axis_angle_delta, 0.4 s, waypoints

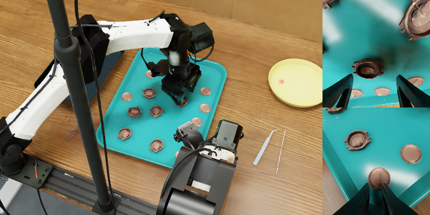R 186 -152 22, 31 57 -76, 85 -53 -5, 14. L 378 -81 32, -5 -17 -98, 97 -24 0, 58. Camera -343 -303 999, 55 22 -81, 38 -93 0

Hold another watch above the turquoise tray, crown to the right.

right position: 3.9 1.5 4.5; rotation: 0.60 -0.63 0.49 6.7; gripper: 1.4
left position: -0.5 0.5 1.8; rotation: 0.56 0.00 -0.83 5.9; gripper: 5.8
